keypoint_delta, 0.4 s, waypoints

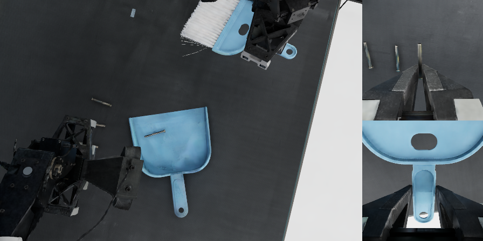R 154 600 228, 8 100 -5, 50 0 87, 24. L -179 631 8, 0 100 2, -18 2 -98, 2. Camera 693, -1 99 14, 100 1 0

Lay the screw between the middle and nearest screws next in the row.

R500500500512500521488500479 L470535488501499502502500492
